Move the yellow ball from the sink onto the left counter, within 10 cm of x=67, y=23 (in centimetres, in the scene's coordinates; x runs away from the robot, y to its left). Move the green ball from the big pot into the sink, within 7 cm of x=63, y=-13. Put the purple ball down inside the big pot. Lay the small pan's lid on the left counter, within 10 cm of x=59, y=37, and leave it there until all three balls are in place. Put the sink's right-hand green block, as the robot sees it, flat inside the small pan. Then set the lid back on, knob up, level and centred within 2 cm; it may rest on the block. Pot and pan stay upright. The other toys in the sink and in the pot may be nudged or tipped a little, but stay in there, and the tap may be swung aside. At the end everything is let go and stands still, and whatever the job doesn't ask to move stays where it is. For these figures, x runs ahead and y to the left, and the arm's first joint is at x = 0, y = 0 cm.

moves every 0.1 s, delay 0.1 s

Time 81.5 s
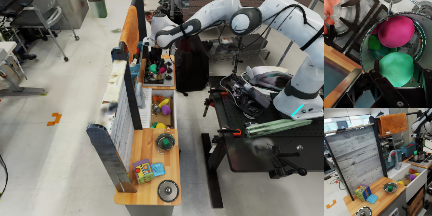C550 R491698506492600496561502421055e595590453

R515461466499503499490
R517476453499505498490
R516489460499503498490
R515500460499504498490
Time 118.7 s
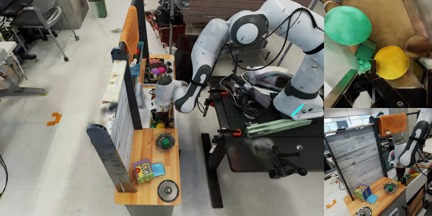C550 R502738412497600493586499449064e581587425

R494513500
R494511500
R495510501
R495509501
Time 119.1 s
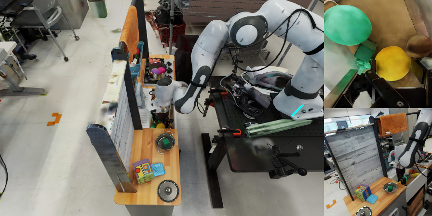C550 R502739411497600493586499449064e581589425

R495509501
R495509501
R496508501
R497506501
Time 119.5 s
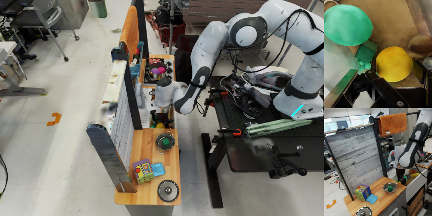C550 R502740412496600493585500448064e581590425

R498503500
hold
hold
R500498501
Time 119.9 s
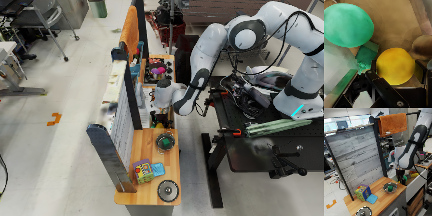C550 R501742411496600493585500448064e580592424

R500498501
hold
hold
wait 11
R501498500500500500460
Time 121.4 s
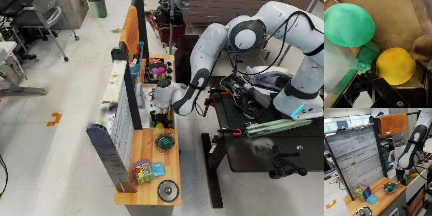C550 R501742412496600493586500448064e580592424

R501498499500500500460
R502498499500500500460
R502498499500500500460
R502498499500500500460
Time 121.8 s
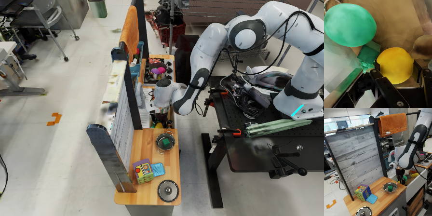C550 R500741412496600493586500448053e580591424

R503498498500500500460
R503488499
R503478500
R503458503
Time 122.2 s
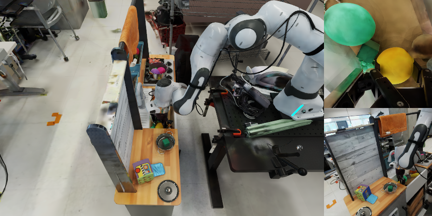C550 R501740412495600493586500449053e581589425

R504442505
R507428500
R510420494
R514424475500502499490
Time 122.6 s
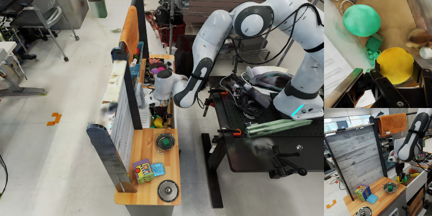C550 R499722413493600493586503449053e583575425

R515431459501502500490
R514451449502503501490
R510468447502503502490
R505480449503503503490
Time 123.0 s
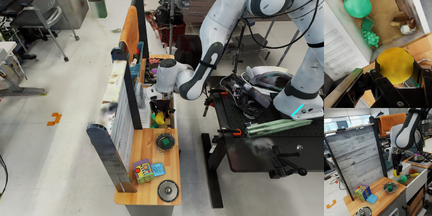C550 R502704399492599493586504449053e587559420

R500490465503502503490
R494492469503502504490
R487490469503503505490
R483488465504503505490
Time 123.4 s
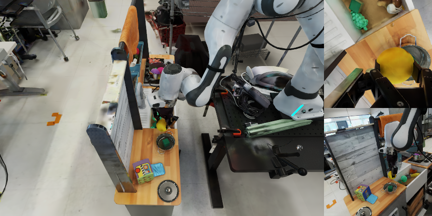C550 R503701388490599494586506449053e588555412

R485489470504502505490
R480488468504502505490
R474488467504502505490
R469489464504502506490
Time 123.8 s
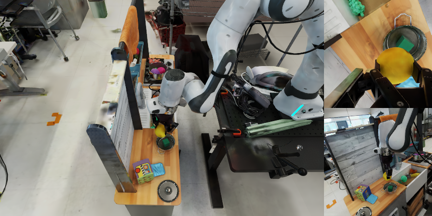C550 R501697376486599496585510448053e588554404

R471492471504502505490
R470503471504502504490
R467514472504502504490
R465521473504502504490
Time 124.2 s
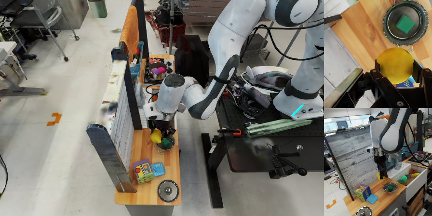C550 R496694367482598497584514447053e588554398

R465534477504501503490
R468543483503501502490
R472539490503501502490
R474538495503501502490
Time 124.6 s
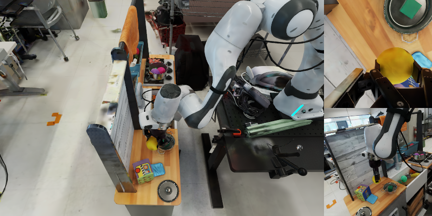C550 R491701361481598498583515447053e585562393

R476533498503501502490
R478525498503501502490
R480523497503501502490
R482522497503501502490
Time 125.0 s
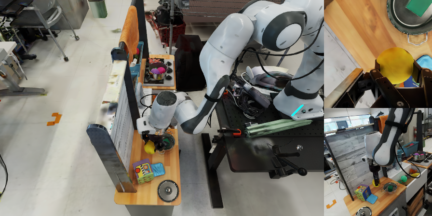C550 R489707361481598499583515447053e582568392

R484520497503500502490
R485519497503500502490
R485518498503500502490
R485516498503500502490
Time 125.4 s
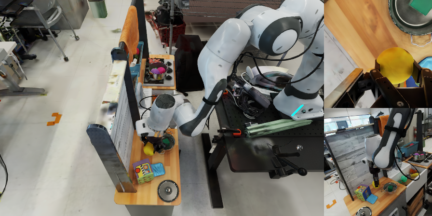C550 R487711360481598499583515446053e581572392

R485516498503500502490
R485516498503500502490
R486516498503500502490
R486516498503500502490
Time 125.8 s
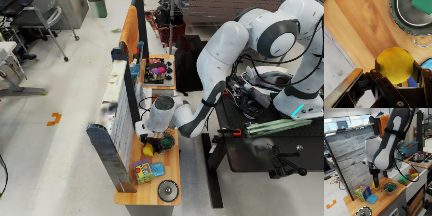C550 R487713360481598499583516446053e581574392

R487514498503500502490
R487512498503500502490
R488510498503500502490
R488509498503500502490
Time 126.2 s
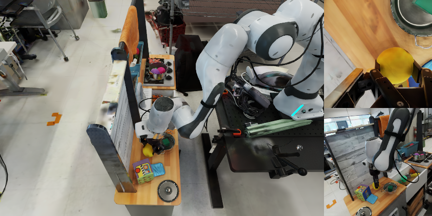C550 R486714360481598499583516446053e580576392

R488509498503500502490
R488509498503500502490
R488507498
R488503498
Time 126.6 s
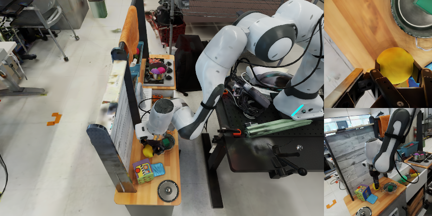C550 R486717360481598501583517447053e580578391

R488498499
R491496500
R495496501
R499497501
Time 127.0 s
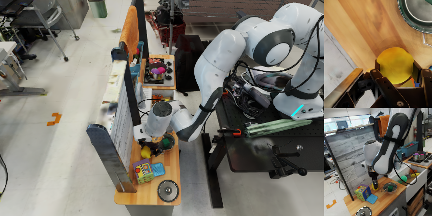C550 R483717360479598501583519447053e580580390

R501498500
R502499500
R502499500
R502499500
R502499500
R502499500
R502499500
R502499500
R502499500
R502499500
R502499500
R502499500
R502499500
R502499500499500499522
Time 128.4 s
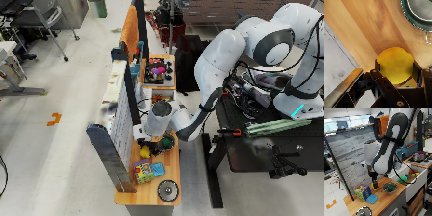C550 R483717360479598501582519447053e580580390

R502499500499500499522
R502498500499500499522
R501498500499500500515
R501498500
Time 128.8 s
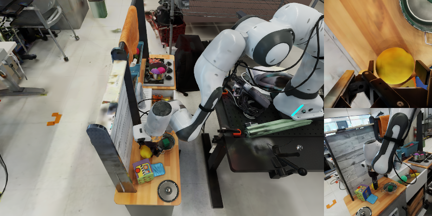C550 R483717360479598501582518446075e580580391

R501498500
R501498500
hold
hold
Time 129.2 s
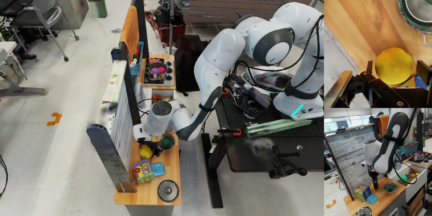C550 R484717360479598501582518446074e580580391

hold
hold
hold
R501492499
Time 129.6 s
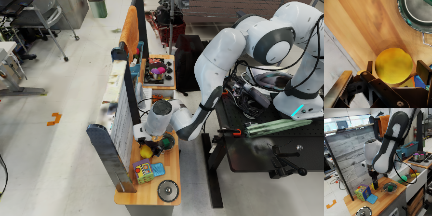C550 R484716360479598501582518446074e580579391

R503483500
R507465500
R511451500
R523442493501500497500
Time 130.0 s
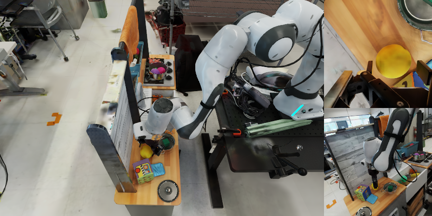C550 R484712360478598500582518446074e581575391

R535439487501500495500
R544456480501501494500
R548474476501502493500
R547491475501503493500
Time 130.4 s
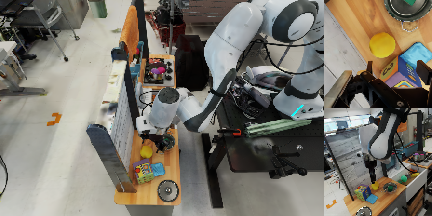C550 R493694353481598499584516448074e586560391

R542506472501503493468
R536513469501503493468
R532516467501503493469
R524518464501503493485
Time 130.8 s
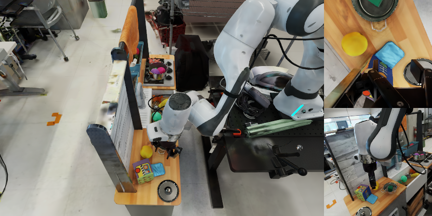C550 R506696344488599500585510449043e589555387

R517520461500504493500
R511524457500504494500
R502527455500504494500
R495529456500504495500
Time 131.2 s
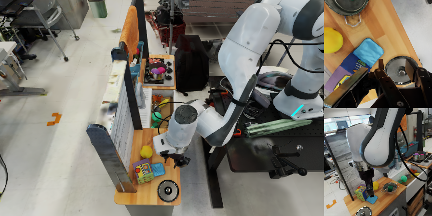C550 R513700334493600500586506449042e589557383

R490528459499504495500
R488524468499505496500
R487522473499505497500
R487519477500504497500
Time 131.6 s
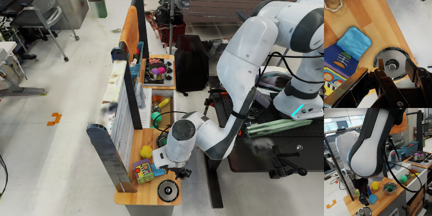C550 R513704325497600500586503449042e587563378

R489518478500504497500
R490516478500504497500
R491515481499504498500
R491514482499504498500
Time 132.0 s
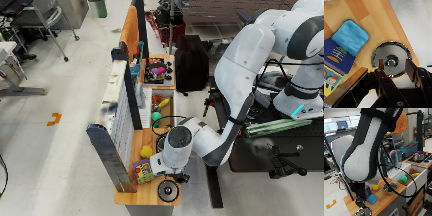C550 R512707321498600501586502449042e587568377

R492514483499504498500
R492514483500504498500
R492514483500504498500
R493513485500504498500
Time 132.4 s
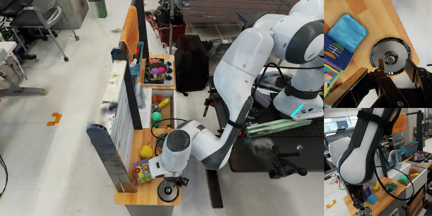C550 R511708319498600500586502449042e586570375

R494512487500504498500
R494511490499504498500
R494510491499504498500
R495510492499504498500
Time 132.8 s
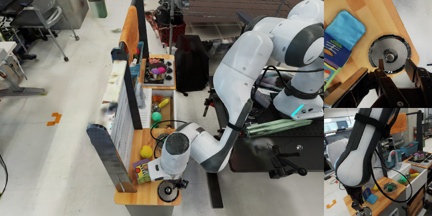C550 R511708318499600501586501448042e586572375

R495509492500503498500
R493508492
R491503492
R490499494
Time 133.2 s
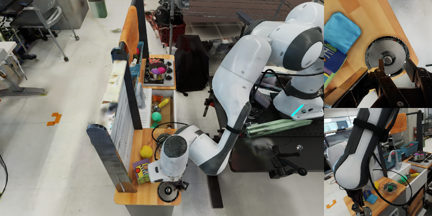C550 R512712316502600500584499446042e586574374

R491495498
R494495501
R497496502
R500498503
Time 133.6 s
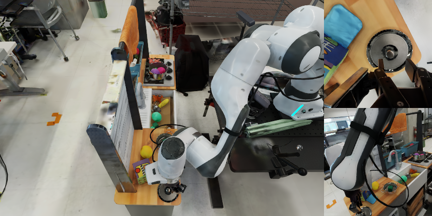C550 R509711315501600500584500446042e585576373

R502499503
R502499502
R502499501
R503498501
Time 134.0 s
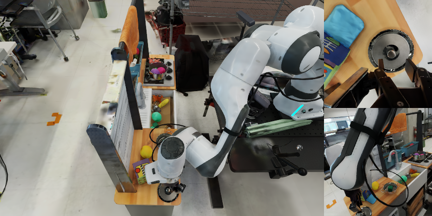C550 R509711315500600501584500446042e586576373

R502498501
R502498501
R502498502
R502498502
R502498502
R502498501
R502498501
R501498501
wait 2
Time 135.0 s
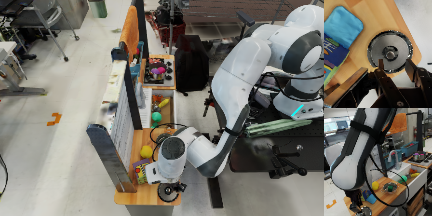C550 R510711316501600501584500446042e586576373

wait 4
R499504499
R499507499
R499507499
R499510498
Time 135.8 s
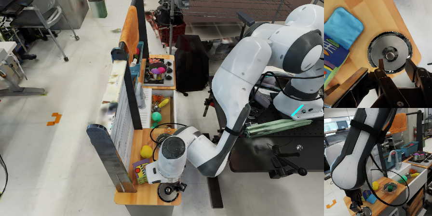C550 R510711316501600501584500446042e586575373

R499512498
R498513497
R498515497
R497517496
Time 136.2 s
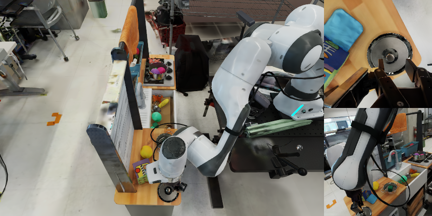C550 R511712316501600501584500446042e586576373

R497516496
R496517495
R495517495
R494516495
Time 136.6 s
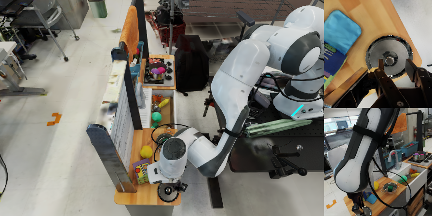C550 R512714317501600501584499446042e585577373

R493517494
R493517494
R492516493
R491517493
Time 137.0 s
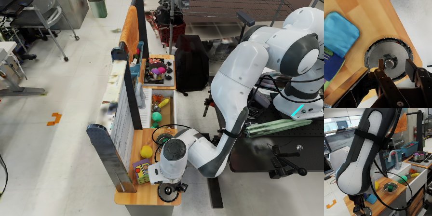C550 R512716317502600501584499446042e585578373

R491517493
R491517493
R491517493
R491516493
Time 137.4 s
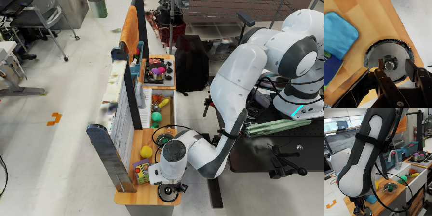C550 R512718317502600501584499446042e585580373

R491515493
R491513493
R491512493
R491510494
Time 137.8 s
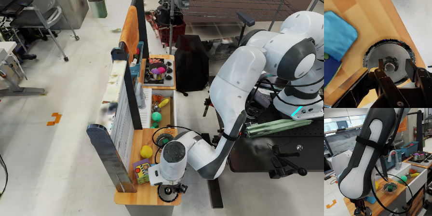C550 R512720317502600501584499446042e585581372

R491510494
R491510494
R492510494
R492509494
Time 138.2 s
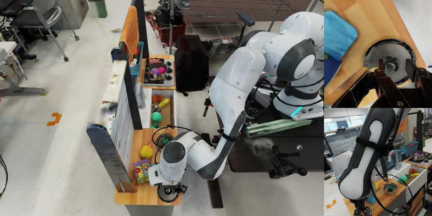C550 R512721317502600501584499446042e585582372

R491505495
R492500497
R493497499
R497496501
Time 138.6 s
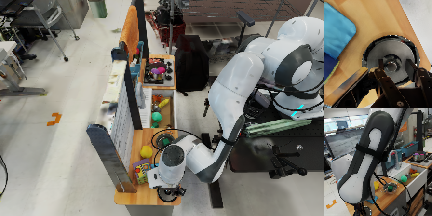C550 R510723315500600500584500446042e585585371

R500497502
R502498502
R503499502
R503499502
R503499502
R502499502
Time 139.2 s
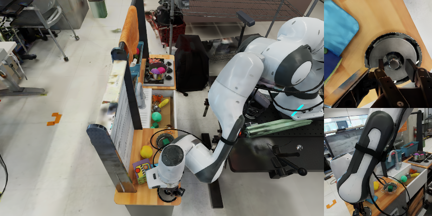C550 R510723315500600500584500446042e585586371

R502498502
R502498501
R501498501
R501498501
R501498501
R501498501
R501498501
R502498501
R502498501500501500460
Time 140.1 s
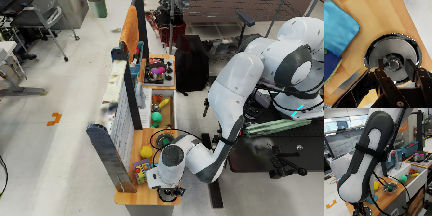C550 R510723315500600501584500446042e585585371

R502498501500501500460
R501497501499501500460
R501498501499501500475
R500498500499501500482
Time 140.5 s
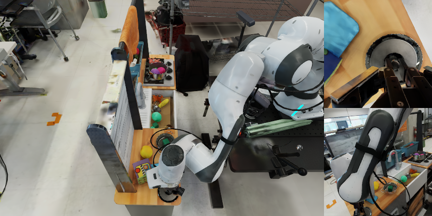C550 R510722316500600501584500446018e585585371

R500498499499501501482
R500489497499501501482
R500479497
R499461503
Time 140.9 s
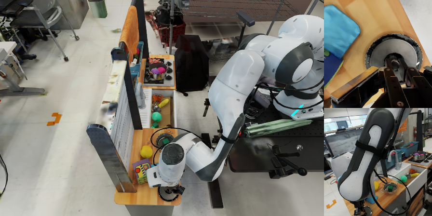C550 R510720316500600501584500446018e585581372

R499446510
R500442530
R502443548
R504458556
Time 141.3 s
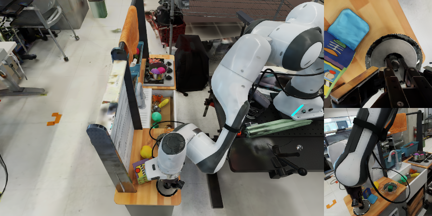C550 R508705322499600500584501445018e586570377

R505472556
R505483550
R504491532
R502495529
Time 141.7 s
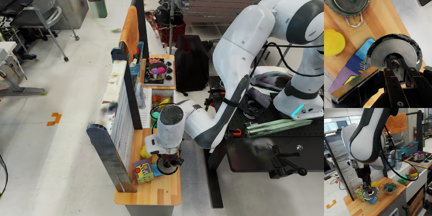C550 R509697340501600502583500444018e587559386

R499495530
R497495536
R495495530
R494497533
